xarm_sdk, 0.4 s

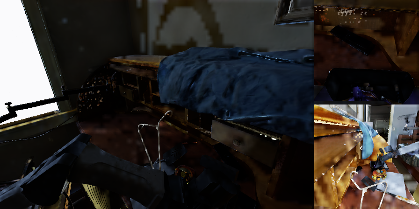R 640 -140 40, 82 36 -45, 42 -91 2, 48. Camera 368 -390 517, 29 87 -38, 94 -34 -7
arm.set_servo_cartesian([640.5, -139.6, 39.9, 176.9, -63.4, 27.3])
arm.set_gripper_position(553)

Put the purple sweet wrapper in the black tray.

arm.set_servo_cartesian([627.4, -141.1, 22.1, 182.2, -61.0, 22.7])
arm.set_gripper_position(490)
